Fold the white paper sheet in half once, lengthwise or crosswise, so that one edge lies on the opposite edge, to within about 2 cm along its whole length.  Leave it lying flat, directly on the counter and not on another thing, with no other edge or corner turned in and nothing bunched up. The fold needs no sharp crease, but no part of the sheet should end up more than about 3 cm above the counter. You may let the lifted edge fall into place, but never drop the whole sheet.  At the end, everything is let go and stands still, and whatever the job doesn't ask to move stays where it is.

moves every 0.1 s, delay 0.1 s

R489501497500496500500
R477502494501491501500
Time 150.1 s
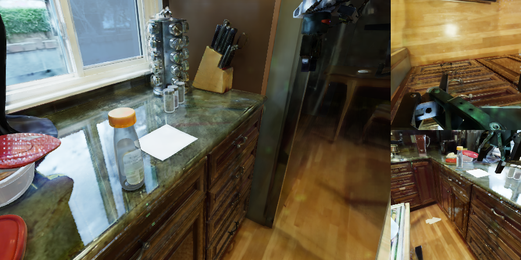C529 R591544430501598480437485424087e644454338

R454503488502482502500
R435505484503475503500
R420506481503470504500
R412506480503467504500
R409506482503465504500
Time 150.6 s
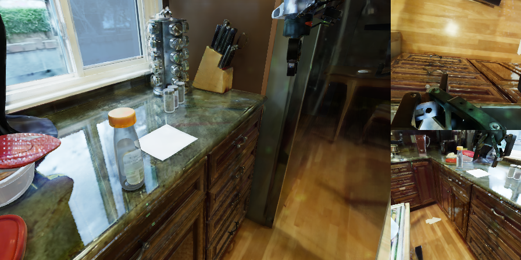C529 R573546422503598483459486410087e640455339

R408506484503464504500
R407506485503464505500
R406506485502464505500
R406506485502464505500
R405506485502464505500
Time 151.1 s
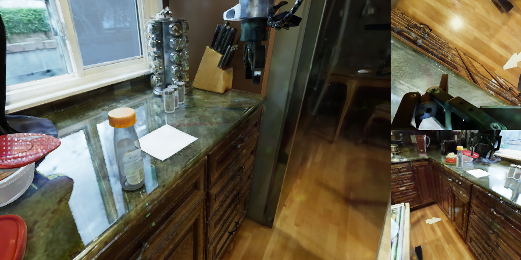C529 R539548412505599490505490401087e627457344

R404506485502464504500
R404506486503464504500
R405506487503465504500
R407507489504465503500
R415506491504468503500
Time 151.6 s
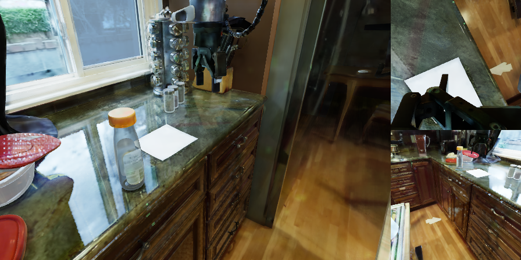C529 R506551402503600494548494413087e609465349

R422505493504471502500
R436504495503476501500
R446502497502479500500
R460500500502484500500
R469499502501488500500
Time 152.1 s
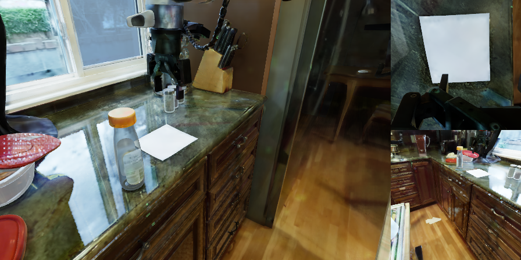C529 R481554396500600499574499433087e593476353

R481498503501492500500
R489497504501495499500
R495496504501497499500
R497496503
R498497502
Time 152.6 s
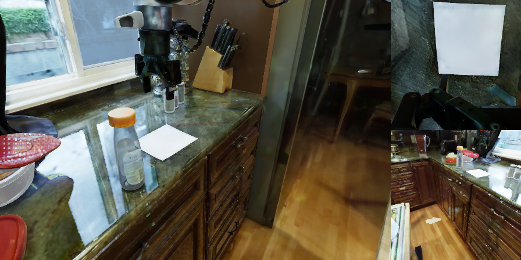C529 R475554396499600499578500438087e588482354

R499497502
R499499501
hold
hold
hold
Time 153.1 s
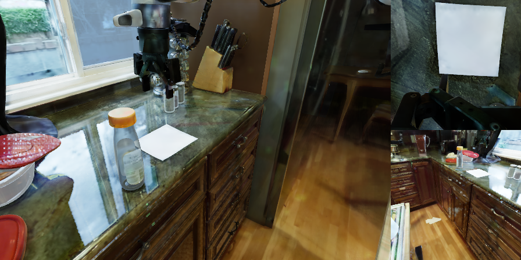C529 R474553396500600500579500439087e587482355

hold
hold
hold
R496506507500500500460
R490514514500500500460
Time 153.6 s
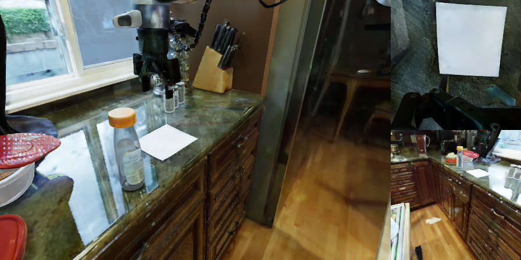C529 R474553397500600500580500439086e586484355

R482531525500499500460
R474545535500499500461
R473556536500500500470
R474561533500500500480
R479558524500500501489
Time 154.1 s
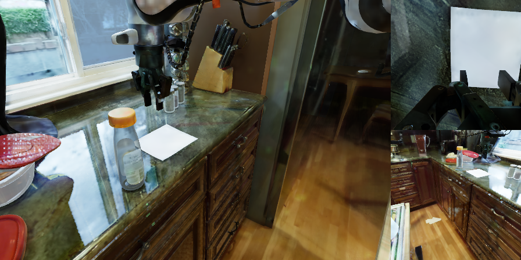C529 R469566405501600499580499440041e580494359

R484551516
R488540510
R490531507
R492521505502500502500
R494515505
